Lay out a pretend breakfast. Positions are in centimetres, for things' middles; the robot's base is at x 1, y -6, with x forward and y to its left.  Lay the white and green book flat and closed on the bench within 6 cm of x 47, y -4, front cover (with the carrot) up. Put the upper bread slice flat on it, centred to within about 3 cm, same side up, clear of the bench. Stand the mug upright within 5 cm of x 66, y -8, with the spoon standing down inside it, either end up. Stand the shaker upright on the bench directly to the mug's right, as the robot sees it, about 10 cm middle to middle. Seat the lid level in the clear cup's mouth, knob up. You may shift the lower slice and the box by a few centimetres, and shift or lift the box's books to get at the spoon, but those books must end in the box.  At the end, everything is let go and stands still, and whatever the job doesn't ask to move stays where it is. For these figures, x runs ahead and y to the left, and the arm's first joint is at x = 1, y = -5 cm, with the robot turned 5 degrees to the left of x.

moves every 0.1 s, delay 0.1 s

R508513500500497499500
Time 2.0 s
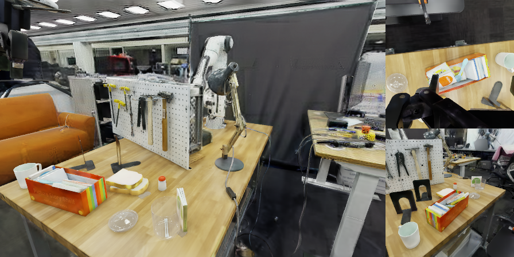C519 R387511373475597496420482558088e373439259

R516526500501495498500
R524537501502492497500
R522531500501494498500
R524532499501493497493
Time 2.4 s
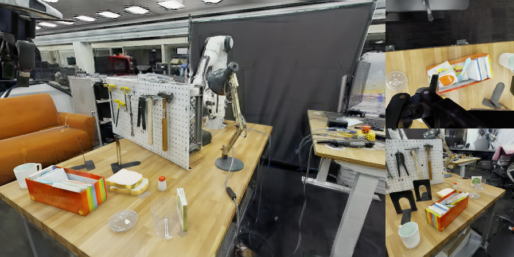C519 R390519373477597496417482554088e374439260

R527533500502492497493
R530538500502491496494
R525529499502493497500
R525531499502493497500
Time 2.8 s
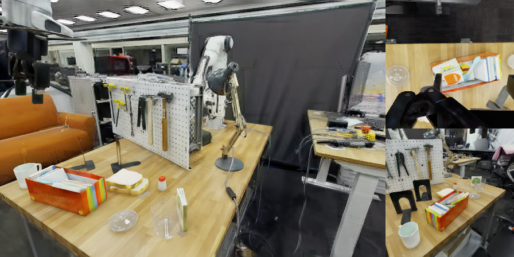C519 R396529373479598495414483548081e375438263

R527532499502492496500
R530537499502490496500
R524529499501492497500
R525531499501492497493
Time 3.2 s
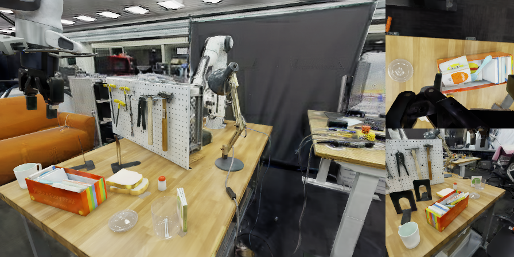C519 R402539373481598495410485541081e377438267

R527533500502492496493
R531538500502491496495
R525530499501493497500
R526531499501492497500
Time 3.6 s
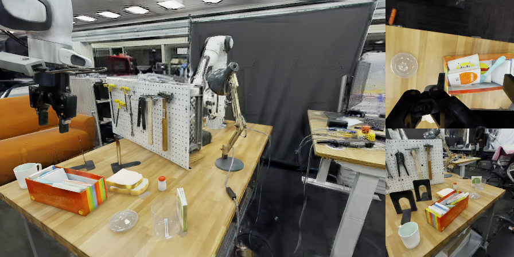C519 R408548373484599495407486535073e380437271

R527533500502492496500
R530537500502491496500
R525529499501493497500
R526531499501492497493
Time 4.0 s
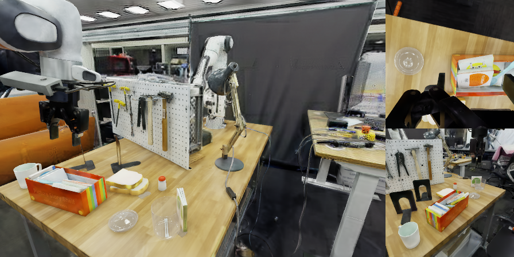C519 R414558373486599496405488529073e383437277

R527533500502491496493
R530538500502490496494
R525530499501492497500
R526531499501492497500
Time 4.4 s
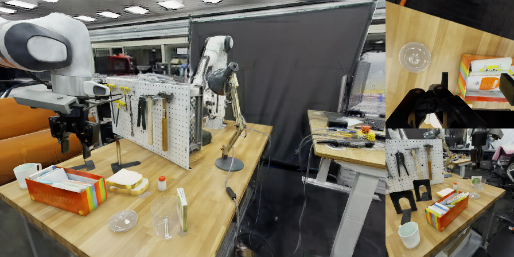C519 R420568373489599496403490522066e386438284

R528533500501492496500
R531538500502491496500
R525530499501492497500
R525532499501492497493
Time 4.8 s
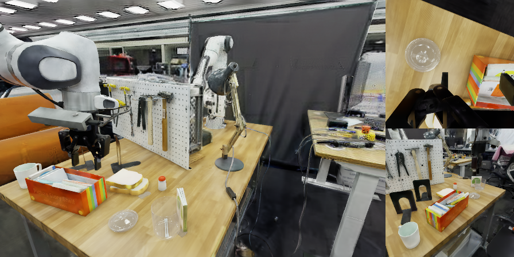C519 R426578373491600497401492515066e390439291

R527533501501491496493
R531537502502490496495
R525529501501492497500
R527532501501492497500
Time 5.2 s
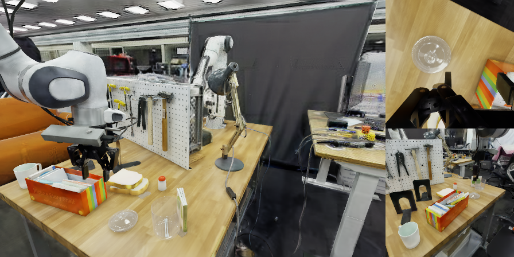C519 R432587372494600498400494508059e395442299

R529533503501491497500
R531535504502491496500
R527529504501492497500
R525527504501493497493
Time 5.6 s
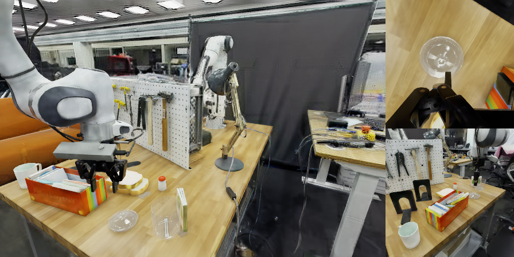C519 R438597372496600499400496501059e400445306

R523523506501493497493
R522520506501494497494
R521517505501495498500
R519515504501495498500
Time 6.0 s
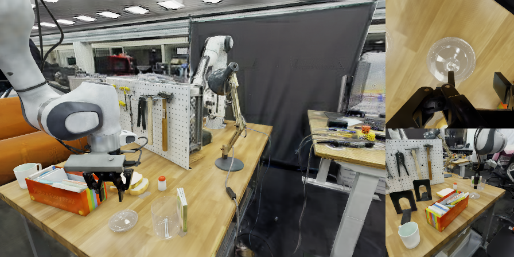C519 R441603372498600499400498497052e404449311

R518512504501496498500
R516510504501496498500
R514509505501496498500
R514508504501496498500
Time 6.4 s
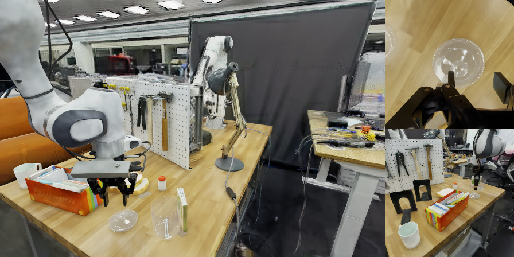C519 R444607372498600499400498494052e406451314

R514508504501496498500
R513506504501497499500
R511503504
R509501504
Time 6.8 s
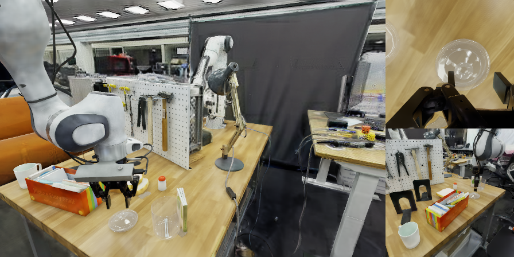C519 R445609372499600500400499493052e407452316

R508500504
R507499504
R507499504
R506499504
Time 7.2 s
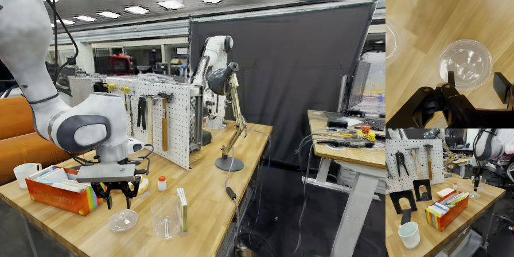C519 R446609372499600500400499492052e408452316

R503500503
R501501502
hold
hold
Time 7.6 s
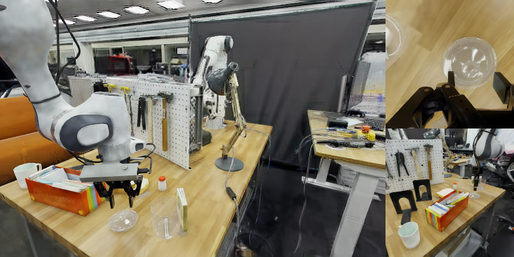C519 R447609373500600500400500491052e409453316

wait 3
R499508500
R499514500
R499518500
R499520500
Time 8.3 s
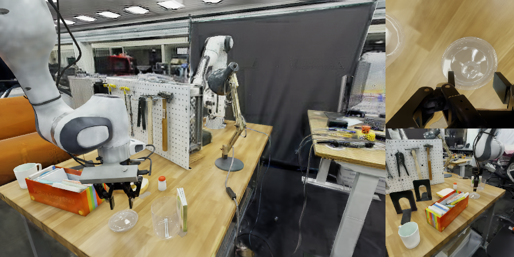C519 R447611373500600501400500491052e409454317

R499518501
R500515501
R500513501
R500510501
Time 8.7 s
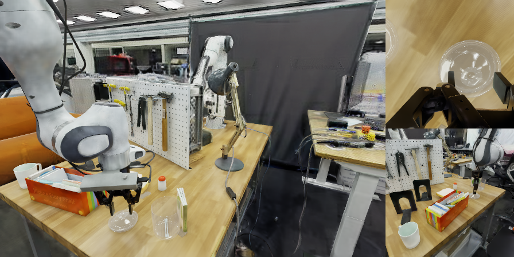C519 R447616373500600500400500491052e411457320

R500509501
R500509501
R500508501
R500506501
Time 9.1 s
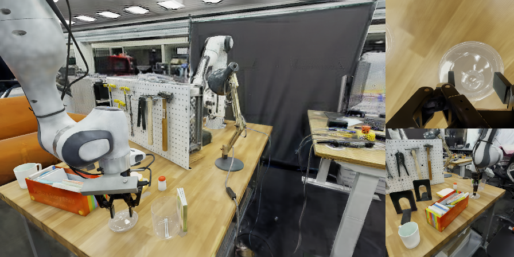C519 R446619373500600500400500491052e412459322

R501503501
hold
hold
hold
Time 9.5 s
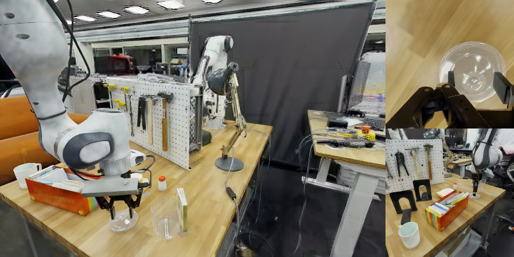C519 R447619373500600500400500491052e413459323

hold
hold
R499500499499500500460
R499500499499500500460
R499500499499500500460
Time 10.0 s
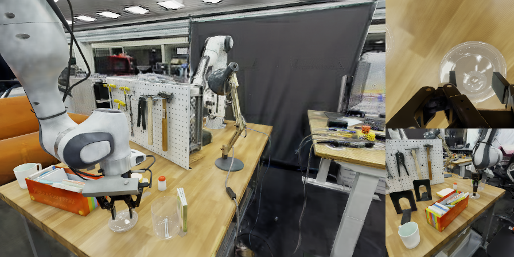C519 R447619373500600500400500491039e413459323

R499500499499500500461
R499500500499500500471
R499500500499500500474
R499500500499500500474
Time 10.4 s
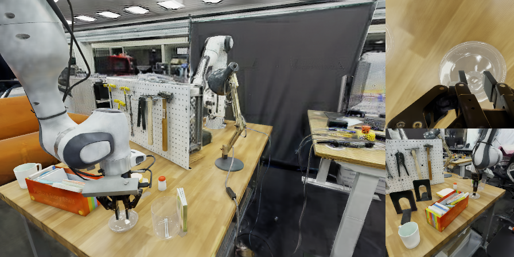C519 R447620374500600500400500491026e413459323

R499500499499500500474
hold
hold
hold
hold
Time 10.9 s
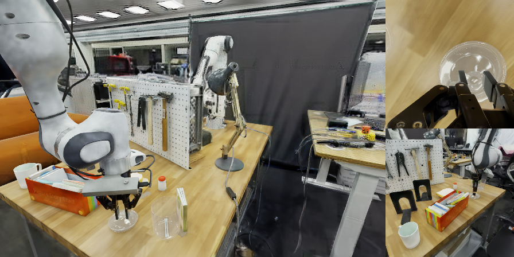C519 R447619374500600500400500490026e412459323

R502481499
R503462499
R511442499
R517427499
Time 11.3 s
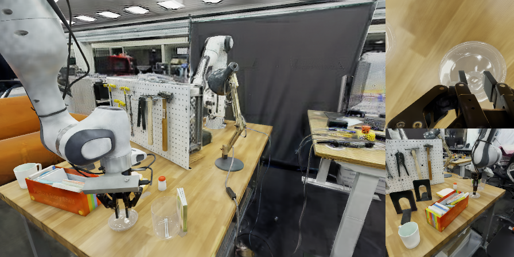C519 R448615374499600498400499491026e411456319

R529423498
R539426496
R549435494
R557443493
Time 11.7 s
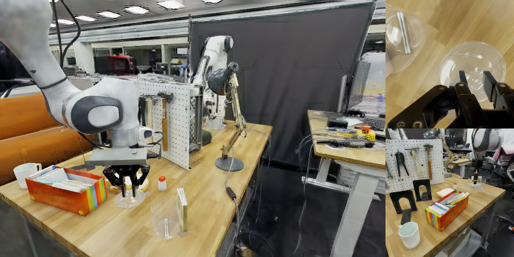C519 R457594374499600499400499493026e407449310

R557459493501497499490
R554472495501497499490
R548482497500497499490
R534490499500497500490
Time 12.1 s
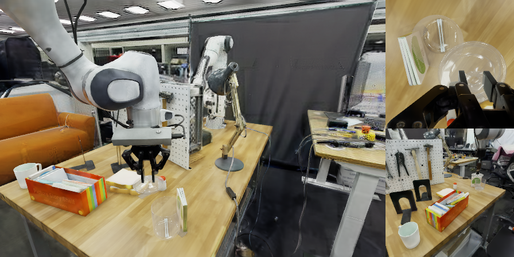C519 R473583372500600500400500494026e408447305

R524504501500497500490
R517515502500497500490
R514521502500497500490
R513520503501497499490
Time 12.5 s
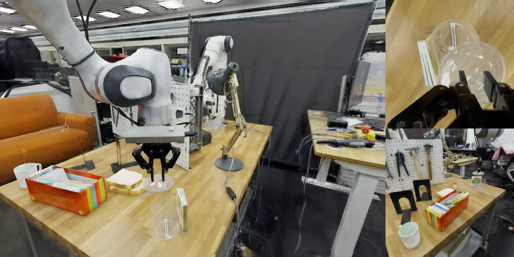C519 R477585372499600498400499493026e410448306

R514517504502497499490
R514513504502497498490
R513511504503498499490
R512509504503498499490
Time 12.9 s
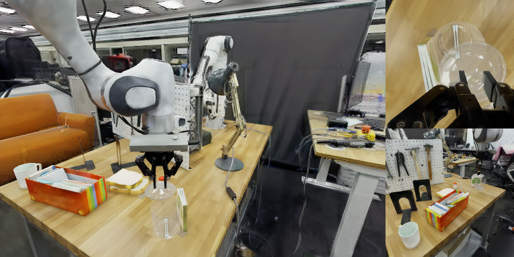C519 R479590371499600497400498493026e413451309

R512509504503498499490
R511509505503498499490
R509506505503498499490
R508504506503498499490
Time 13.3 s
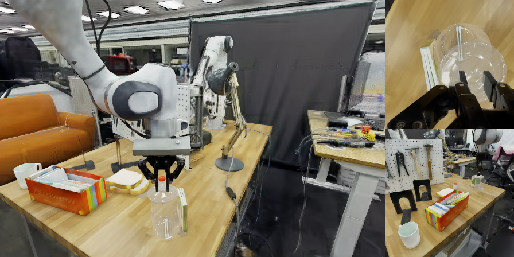C519 R480592371499600497400498493026e414452310

R507502505504498499490
R507500505504498499490
R506500505504498499490
R506500505504498499490
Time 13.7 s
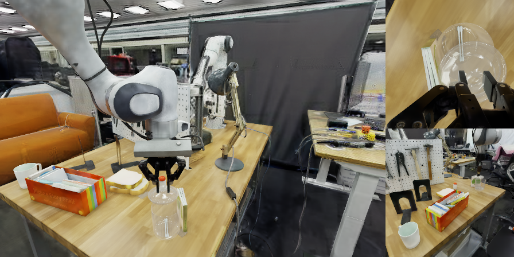C519 R481592371499600497400499492026e415453311

R504500504503498499490
R502501503
R500501502
R498500501
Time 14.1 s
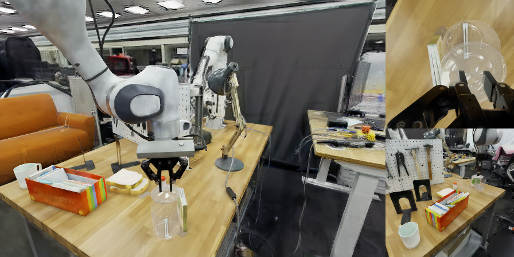C519 R483593372500600500400500491026e415453311

R498500501
hold
hold
hold
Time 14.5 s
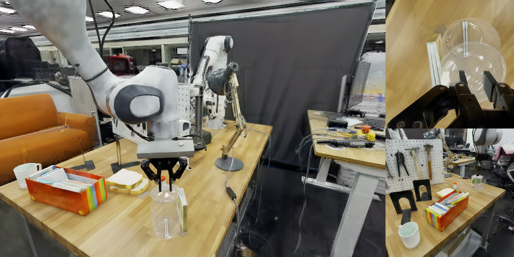C519 R482593373500600500400500490026e416453310

hold
R501501492
R501502487
R502503483
R501503482
R500501486
R499499487
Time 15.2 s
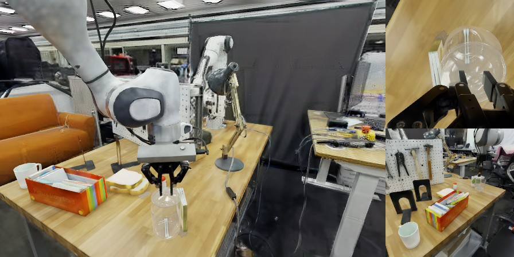C519 R483594369500600500400500491026e416453310

R498498488
R498498487
R498499489
R497500491
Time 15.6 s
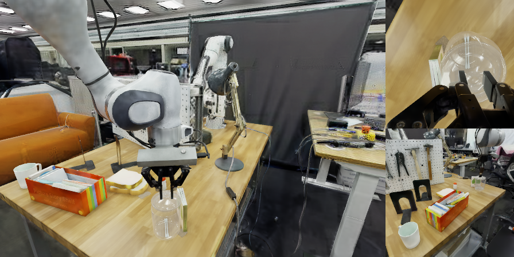C519 R484595367500600500400500491026e417453309

R497499494
R497498495
R497497496
R498497496
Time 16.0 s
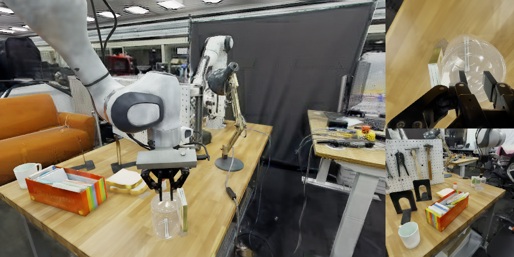C519 R484596366500600500400500491026e417453309

R498497496
R498497496
R498496497
R499496498
R499497498
hold
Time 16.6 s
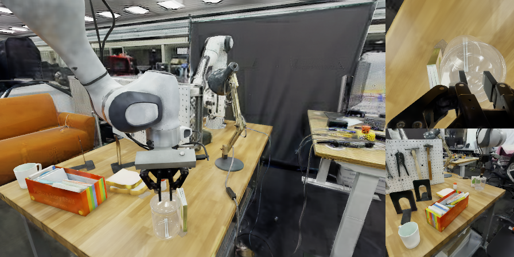C519 R483595365500600500400500490026e416452309

hold
hold
hold
hold
hold
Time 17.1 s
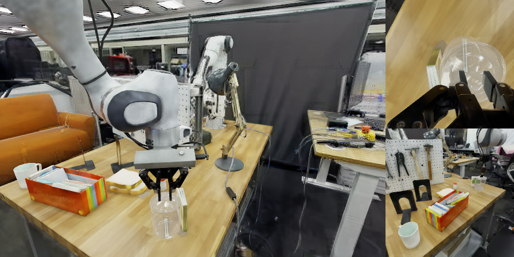C519 R483595365500600500400500490026e416452308

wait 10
R502502502
R503504503
R502505503
R502506502
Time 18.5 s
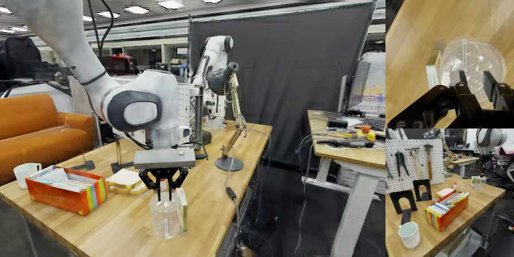C519 R483595365500600500400500490026e416452308

R502505502
R502504502
R502503502
R502502503
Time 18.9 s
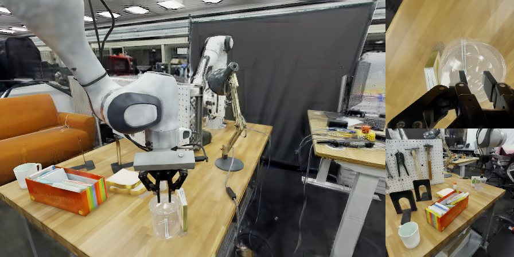C519 R482596364499600500400499490026e416452309

R502502503
R502502503
R503502503
R502502502
R502501502
R502501502
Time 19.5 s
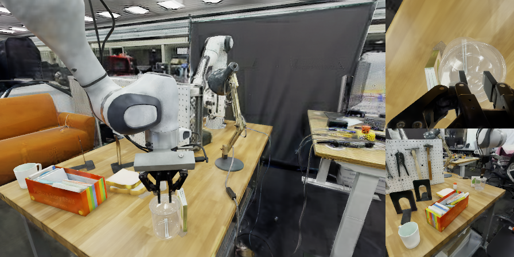C519 R483596365500600500400500490026e417453309

R501501502
R501501502
hold
hold
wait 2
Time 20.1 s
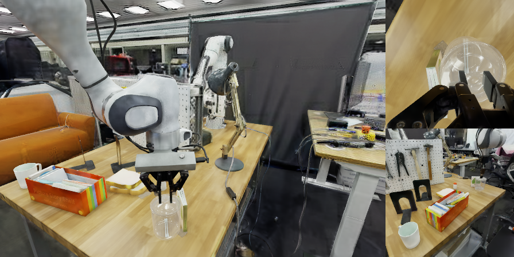C519 R483597365500600500400500490026e417453310

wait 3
R500499500
R500499501
hold
R500500501
R500502500
R500503499
R500504499
R500505499
R500506499
R501506500
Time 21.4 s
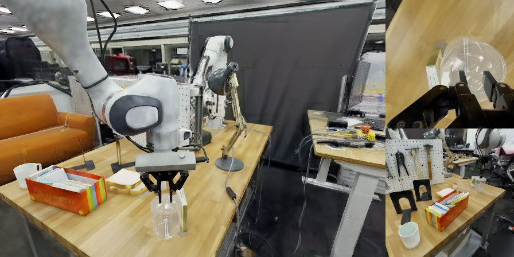C519 R483597366500600500400500490026e417453310

R501505500
R502504500
R502503501
R502502501
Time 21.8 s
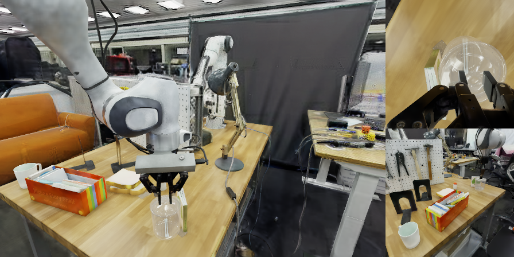C519 R483598366500600500400500490026e417454310

R502502501
R501502500
hold
hold
hold
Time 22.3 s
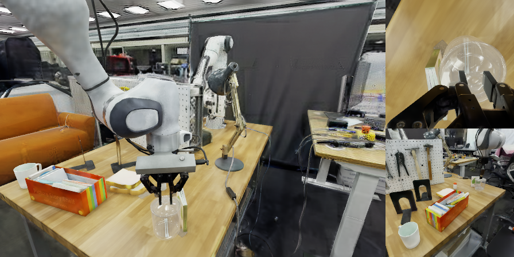C519 R483599366500600500400500490026e418454311

hold
R501500500500500500520
R501499500500500500520
R501499500500500500520
R500499499500500500512
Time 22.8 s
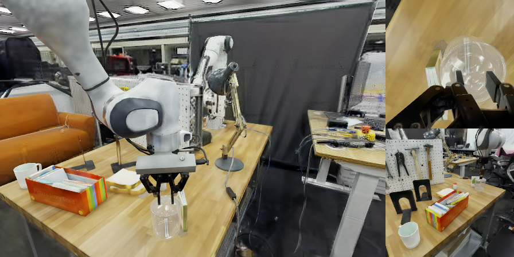C519 R483599366500600500400500490044e418454310

R501487502
R502475504
R509476516500496500495
R512480523499494501495
